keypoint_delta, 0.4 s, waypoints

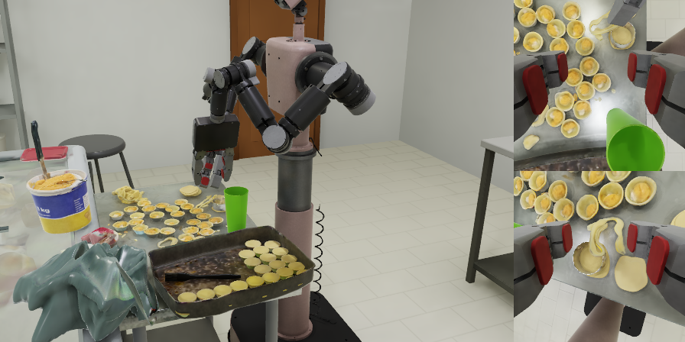R -184 756 1911, -22 86 -46, -49 31 81, 80. L -160 671 1761, -13 91 38, 95 1 31, 87. Base. Camera 845, 0 34 94, 100 0 0

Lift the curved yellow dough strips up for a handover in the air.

R499524501497497501502497493 L500503497495501498503500502
